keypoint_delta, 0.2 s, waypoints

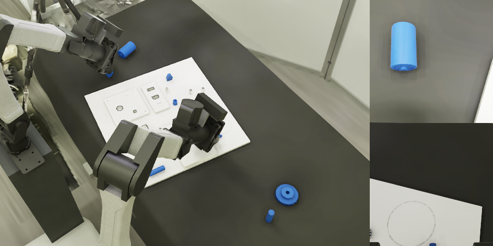R 86 1074 716, 62 55 56, 68 -1 -73, 24. L -245 1062 970, 41 78 47, 75 0 -66, 9. Camera 1098, 0 81 58, 100 0 0

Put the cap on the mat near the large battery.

R507503499497500501497500502 L500501501493499505508499493
